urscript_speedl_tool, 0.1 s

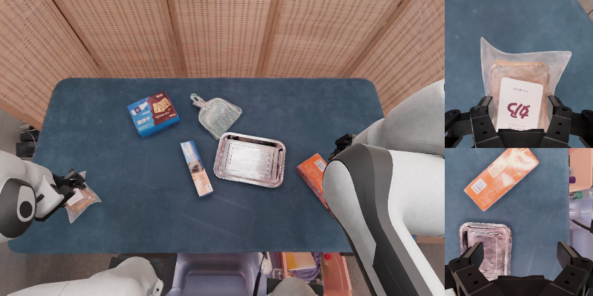R 268 533 131, -1 100 -1, -12 -1 -99, 85. L -445 720 120, 0 100 0, -67 0 -74, 57. Camera 839, 1 93 36, 100 -1 0

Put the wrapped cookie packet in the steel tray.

speedl(in_tool([0.000, 0.000, 0.000, 0.00, 0.00, 0.00]), a=5) # right
rq_move(0) # right
speedl(in_tool([-0.017, -0.036, -0.008, -0.02, 0.00, 0.08]), a=5) # left
rq_move(86) # left
